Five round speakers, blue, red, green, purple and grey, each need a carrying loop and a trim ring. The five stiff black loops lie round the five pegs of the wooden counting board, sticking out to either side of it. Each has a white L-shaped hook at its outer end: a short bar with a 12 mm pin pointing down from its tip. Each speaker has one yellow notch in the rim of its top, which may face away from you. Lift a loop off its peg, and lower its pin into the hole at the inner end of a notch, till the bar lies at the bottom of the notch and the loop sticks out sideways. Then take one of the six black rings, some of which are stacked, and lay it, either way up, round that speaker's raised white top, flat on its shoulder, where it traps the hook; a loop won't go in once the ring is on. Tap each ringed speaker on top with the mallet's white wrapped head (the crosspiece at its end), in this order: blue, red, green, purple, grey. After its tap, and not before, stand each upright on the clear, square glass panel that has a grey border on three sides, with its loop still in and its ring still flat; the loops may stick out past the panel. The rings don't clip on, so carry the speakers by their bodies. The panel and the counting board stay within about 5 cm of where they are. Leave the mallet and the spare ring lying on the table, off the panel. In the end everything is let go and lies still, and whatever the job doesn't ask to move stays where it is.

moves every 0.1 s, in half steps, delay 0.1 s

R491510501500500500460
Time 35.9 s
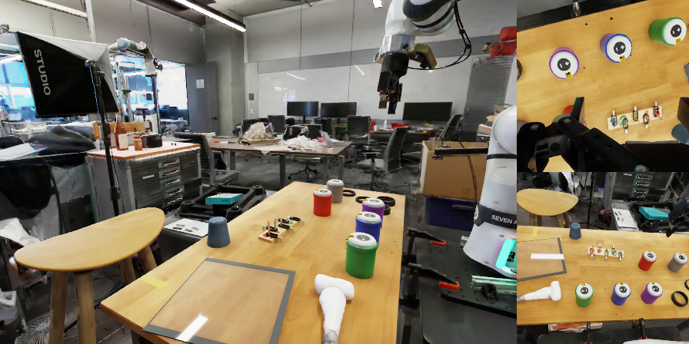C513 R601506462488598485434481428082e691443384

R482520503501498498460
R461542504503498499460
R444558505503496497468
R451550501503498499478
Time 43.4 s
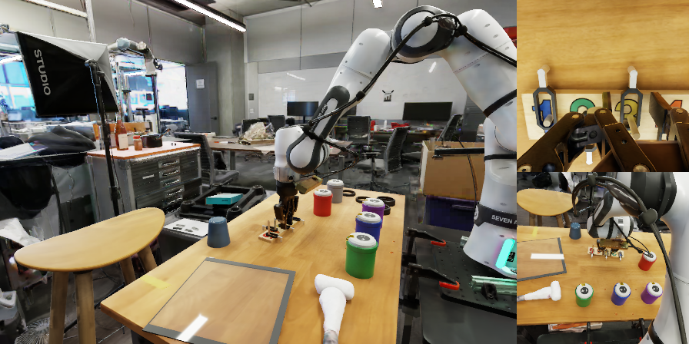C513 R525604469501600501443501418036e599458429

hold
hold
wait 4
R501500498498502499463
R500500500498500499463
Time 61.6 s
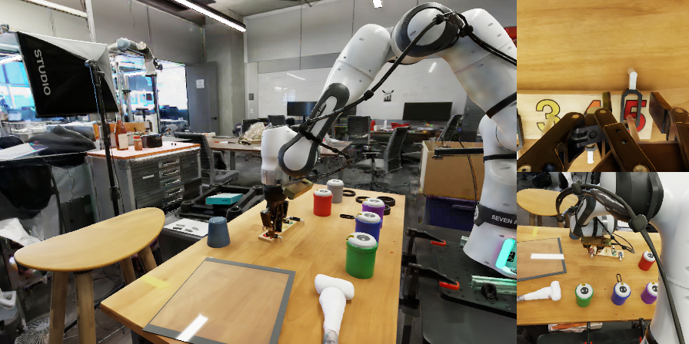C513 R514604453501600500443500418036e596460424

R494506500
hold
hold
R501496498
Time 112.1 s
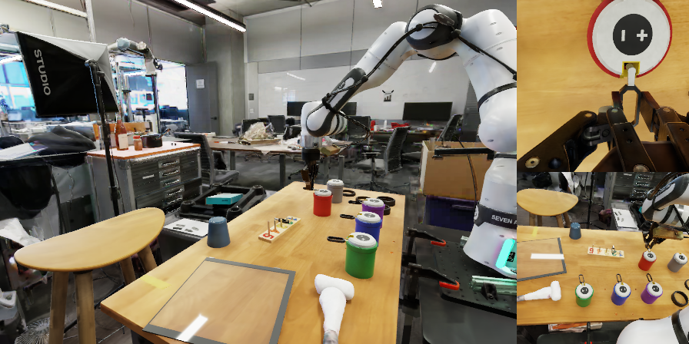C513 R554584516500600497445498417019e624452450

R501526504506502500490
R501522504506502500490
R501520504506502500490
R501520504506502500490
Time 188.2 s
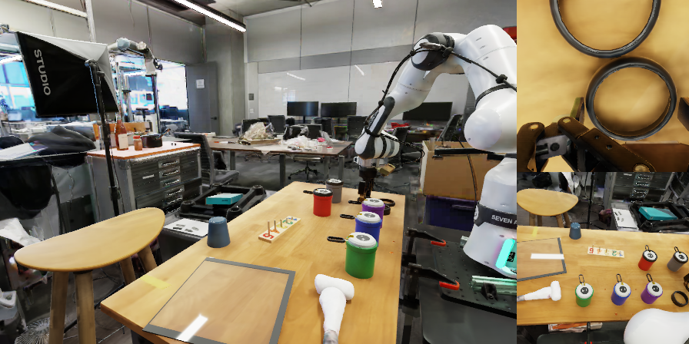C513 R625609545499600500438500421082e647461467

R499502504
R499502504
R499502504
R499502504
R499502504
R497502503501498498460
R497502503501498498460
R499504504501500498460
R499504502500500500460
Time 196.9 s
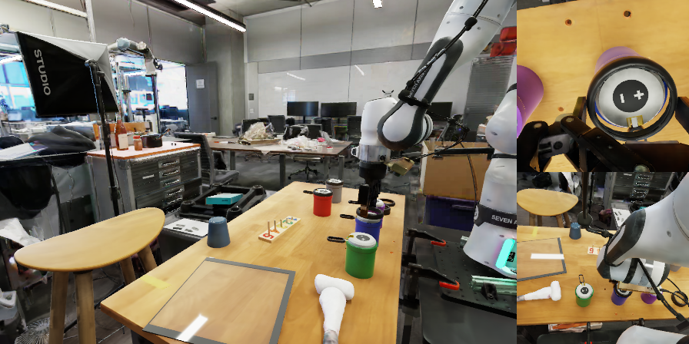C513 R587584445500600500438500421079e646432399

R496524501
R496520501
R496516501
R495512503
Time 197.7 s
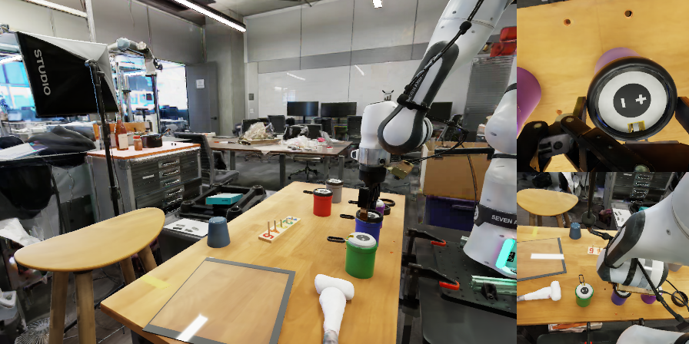C513 R587586445500600500439500421079e644432402

R497504501
hold
hold
hold
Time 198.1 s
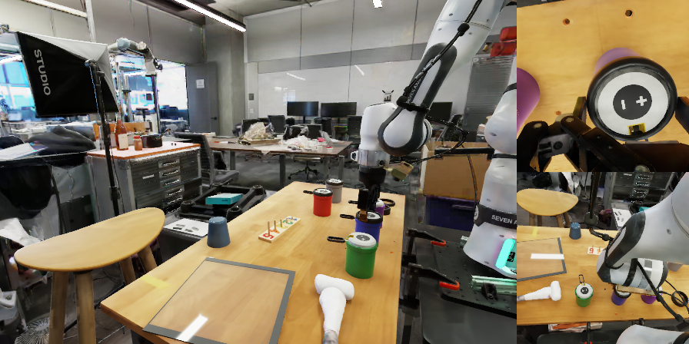C513 R587587445500600500439500421079e644432403

hold
hold
hold
R497498501500500500514
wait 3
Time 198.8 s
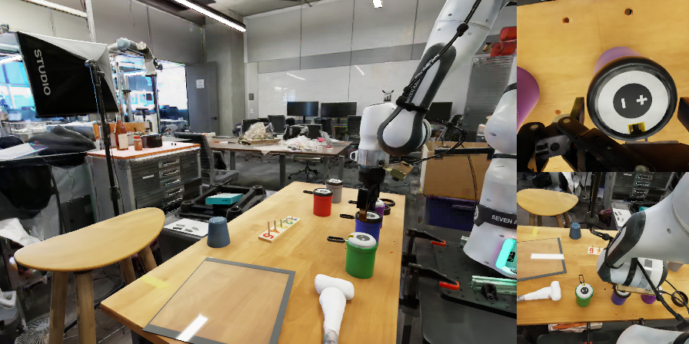C513 R586587446499600500439500421082e644432403

hold
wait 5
R503492499
R503486499
R503474503
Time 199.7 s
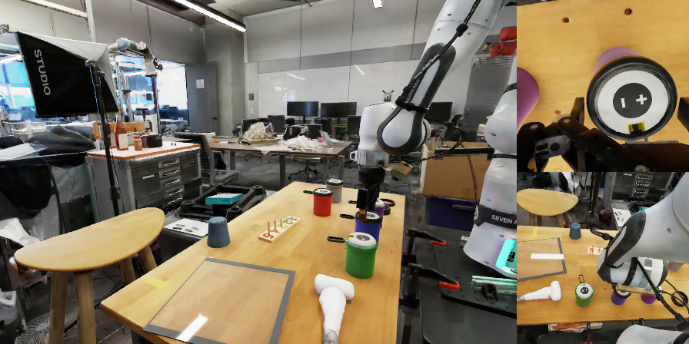C513 R587587446500600499438500421082e644432402

R502462507
R511454526502500501500
R520448544502500501500
R530460564501502503500
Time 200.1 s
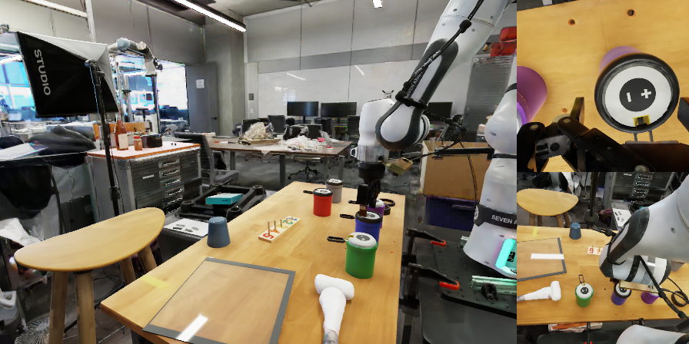C513 R588583449501600499437500423082e647432400

R538472579501502503500
R541484582501502503500
R542492585500502500500
R540496586500502500500
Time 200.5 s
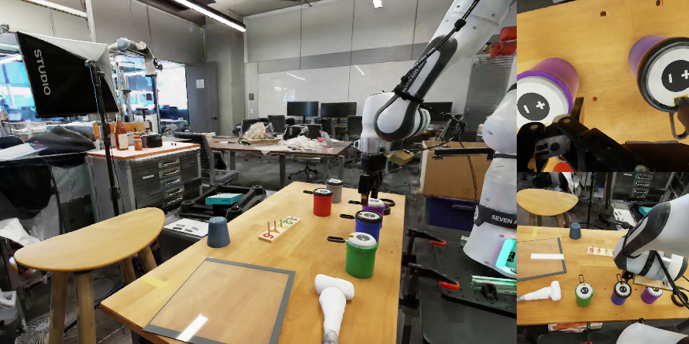C513 R594579461500600501434501425082e649432400

R535500587498502499500
R522504562
R522506562497500501500
R523508566497500501500
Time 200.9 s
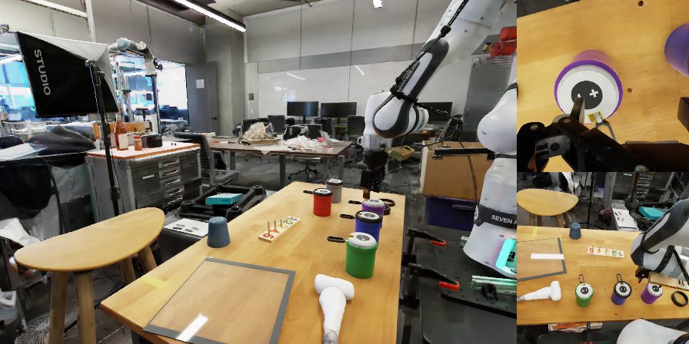C513 R600578473500600501431501428082e649432405

R530506579497502501500
R522506564
R523508566497500501500
R524508570497500501500
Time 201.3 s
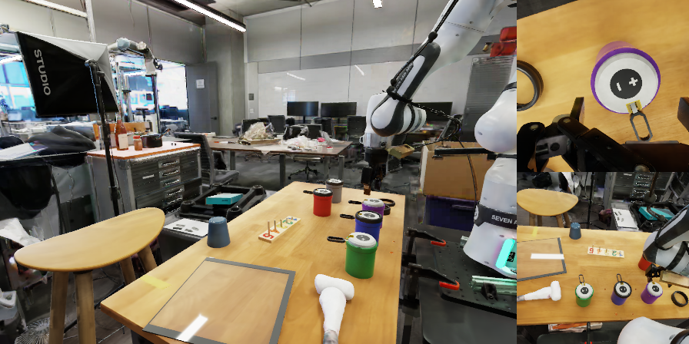C513 R605578483500600501428501431082e648432411

R529506581497500501500
R521506561
R521510565497500501500
R522514570498500499500
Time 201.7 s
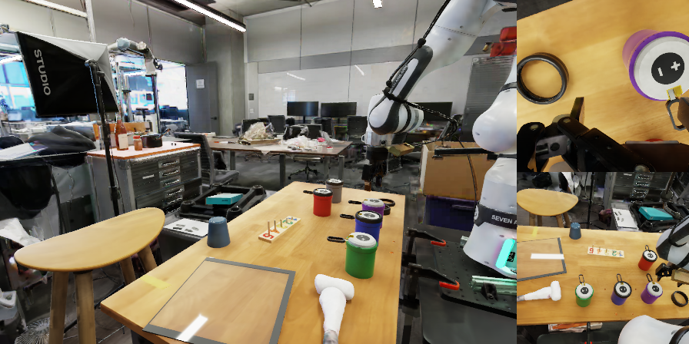C513 R610578492500600501426501433082e647433416

R529516581498502499500
R521516561
R519532560496500501500
R517548560497500501500
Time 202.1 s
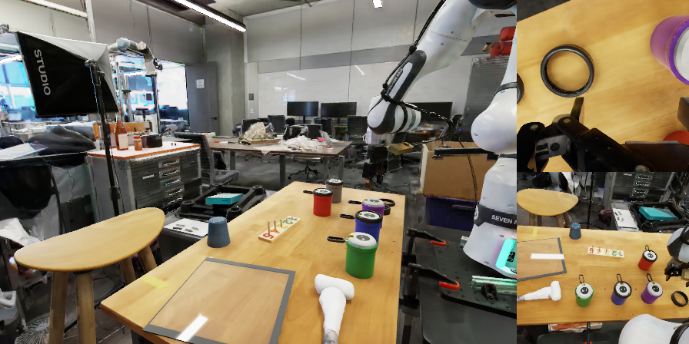C513 R615580503501600501423501436082e646434425

R521560567497500501500
R521574574499500502500
R522582576499502502500
R514576567
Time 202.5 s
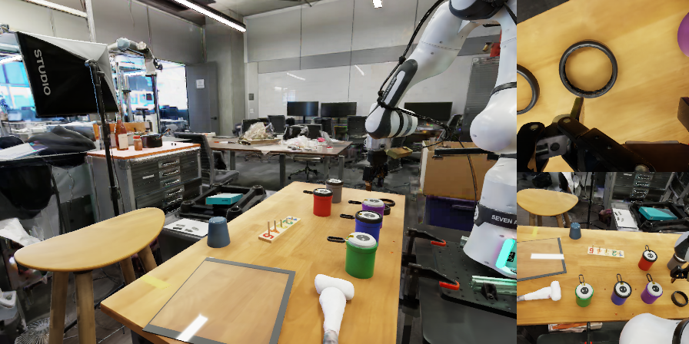C513 R619586510501600499421500438082e645438434

R508574559501500503500
R503568551
R501562542503498503500
R498556533
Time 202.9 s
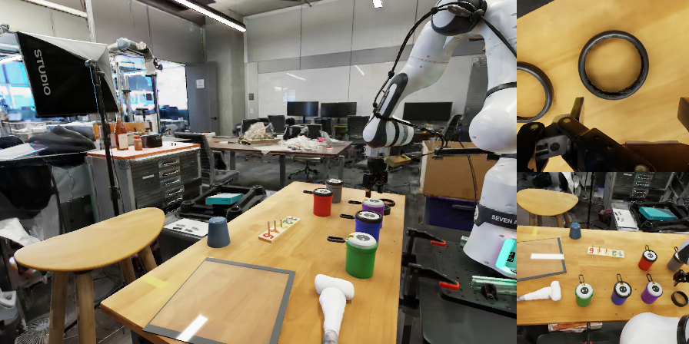C513 R622596517501600499420500441082e643443446

R496548526
R494542519
R493534517504496501500
R491532514
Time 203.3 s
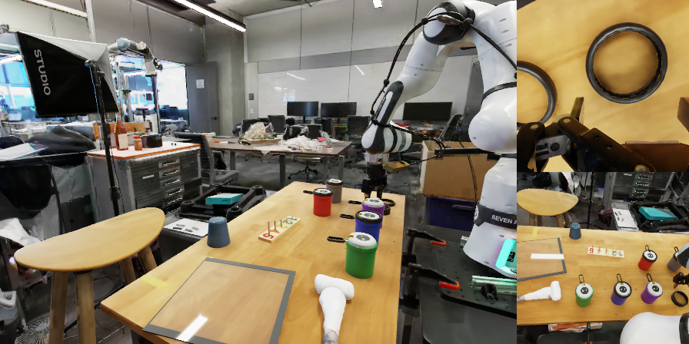C513 R623601519501600498419500441082e643446450

R492530512e502520528
R491526510e501516523
R489524507
R486524506
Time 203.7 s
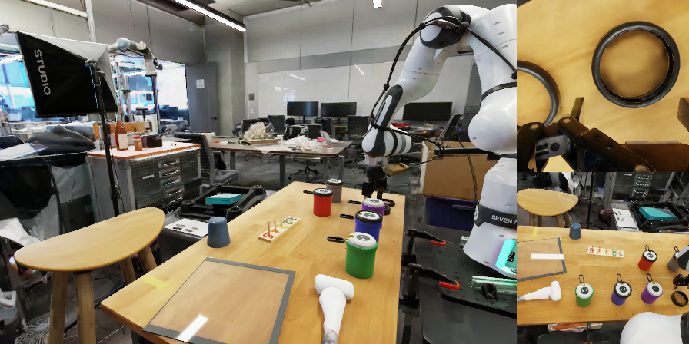C513 R624603520502600499420501440082e642448453

R482520505
R480516504
R480512504
R482510505
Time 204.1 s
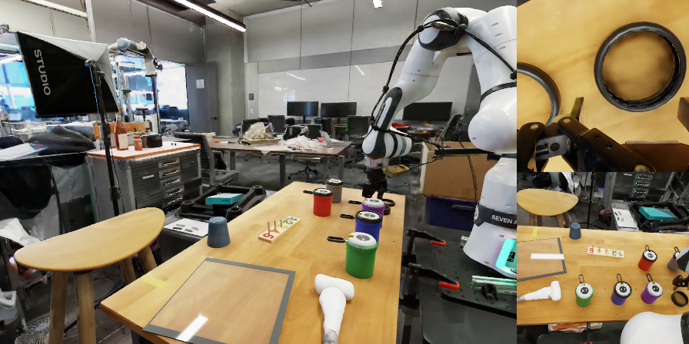C513 R623605520501600499420501440082e642449454

R484508503
R491506501
R497504501
hold
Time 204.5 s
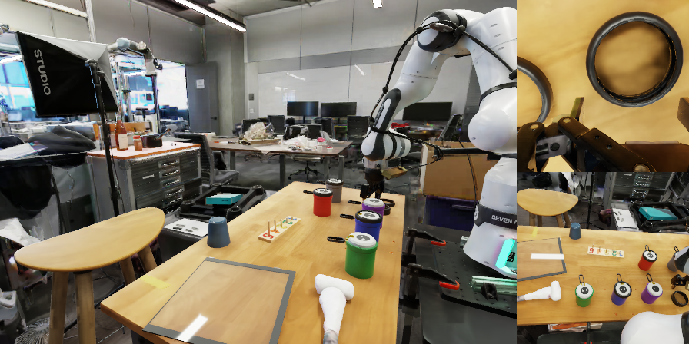C513 R622606521500600500420500439082e642450455

hold
hold
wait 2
R506500494500506500500
R514502488500514500500
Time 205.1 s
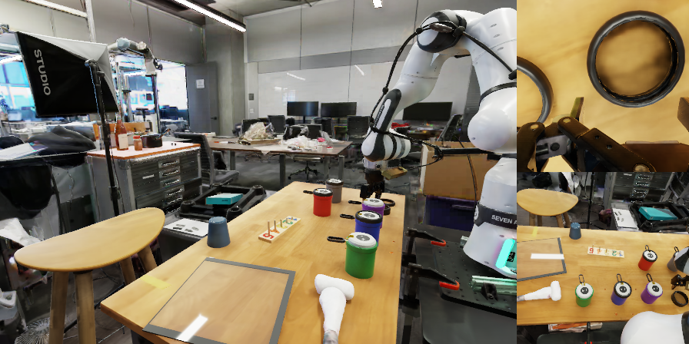C513 R622606521500600500420500440082e642450455

R518504483500514500500
R520504475500510500500
R520502471
R520500469
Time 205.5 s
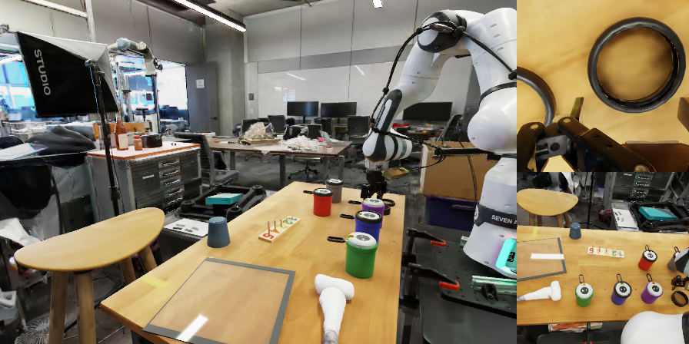C513 R624607519500600500417500444082e643450455

R520496471
R520494471
R516492476
R517490474
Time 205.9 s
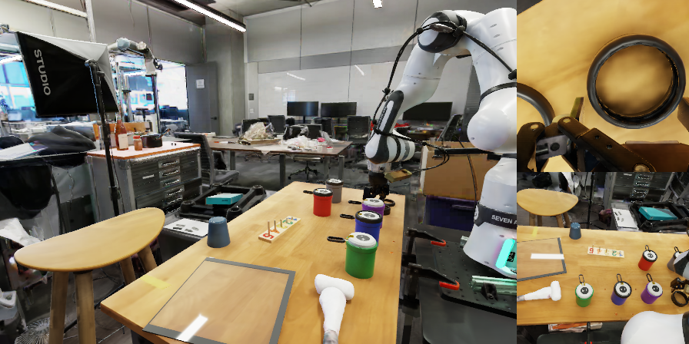C513 R625608517500600500417500444082e643450455

R517488474
R516486476
R519484474
R519484473
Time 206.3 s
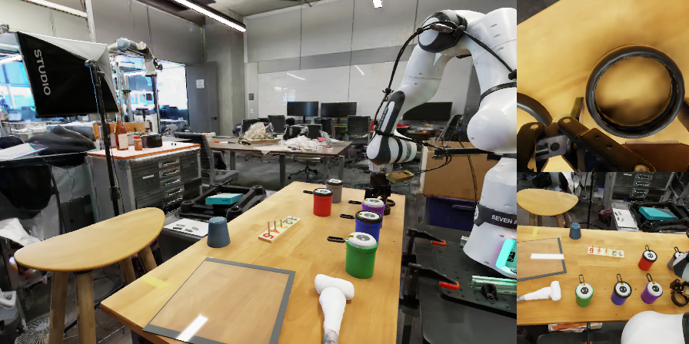C513 R626609515500600500417500445082e644450455

R518484476
R515484480
R514484483
R511484485
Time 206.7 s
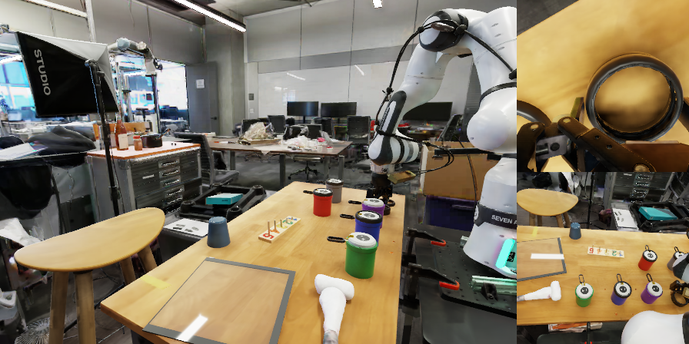C513 R627609514500600500417500445082e644449454

R511484487
R510486488
R507488492
R504494495
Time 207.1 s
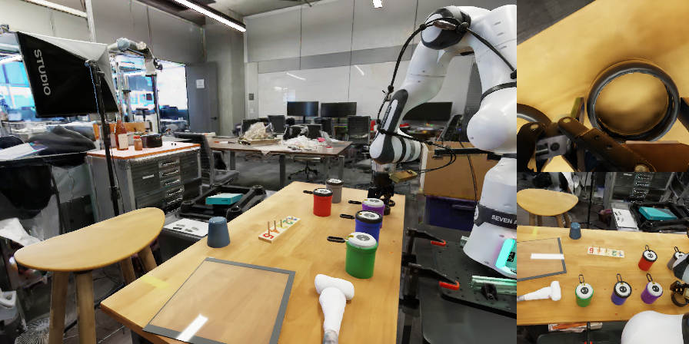C513 R628607513500600500416500445082e644448453

hold
hold
R497504501
R497504503
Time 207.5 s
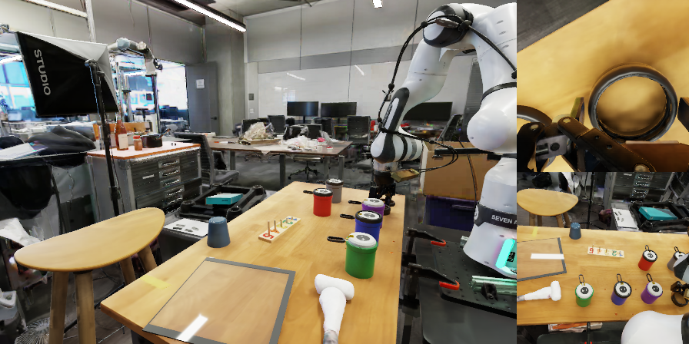C513 R628606512500600500417500445082e644447452

R497504503
R499504504
R499504504
R499504504
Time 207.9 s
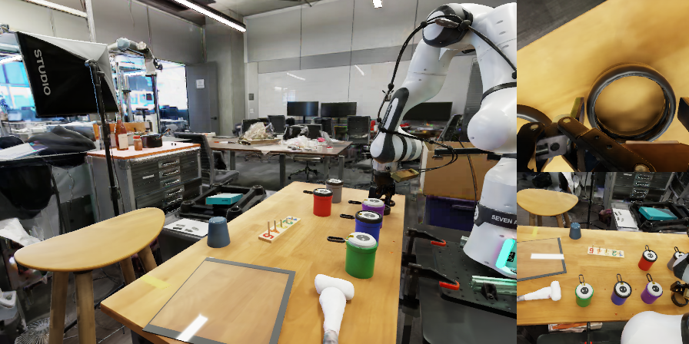C513 R628606512500600500417500445082e644447452

R499504504
R499504504
R499504504500500500460
R499504504500500500460
R499504504500500500460
R499504502500500500460
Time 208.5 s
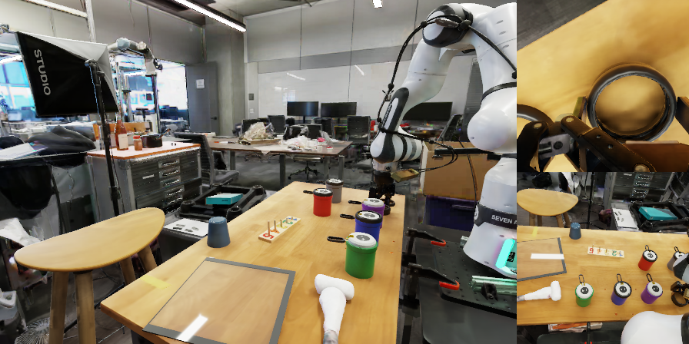C513 R628606512500600500417500445079e644447452

R499504504500500500460
R499504502
R499504502
R499504502
R499504502
R499492502
R497478501
R494452494
R489424488
R477388466
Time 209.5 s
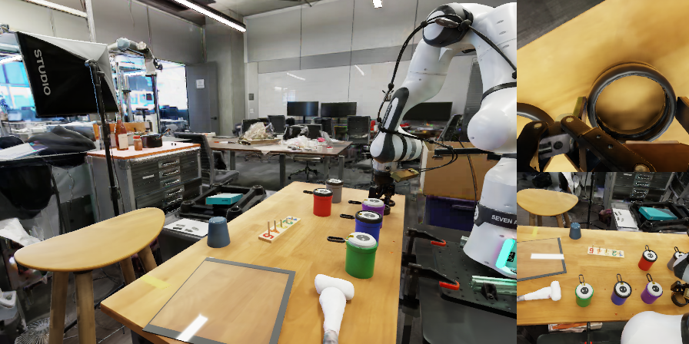C513 R627603513500600501417501444079e644444447

R469362440
R459348411
R470380415
R473384401
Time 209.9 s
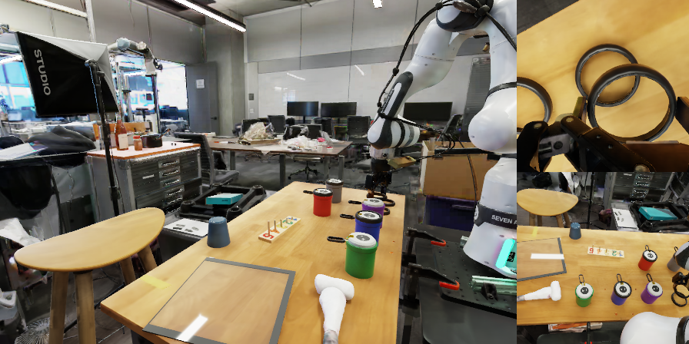C513 R621589509499600501418500443079e645439436

R472416395
R469436387
R467452387
R467466385
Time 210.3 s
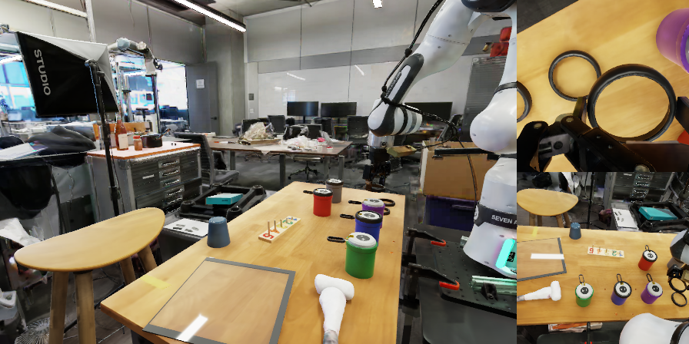C513 R614580498499600501418500443079e647434422

R471474392
R481480408
R487488420
R495492431
